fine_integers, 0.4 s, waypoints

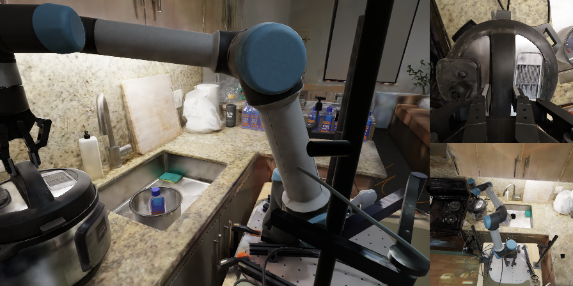R 515 419 447, 0 0 -100, -32 -95 0, 28. Camera -6 681 661, 33 -87 -37, -93 -36 0
51518,41948,44701,30983,-5124,-13,2782

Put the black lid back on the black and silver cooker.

51447,41829,44396,30924,-5117,-96,6171
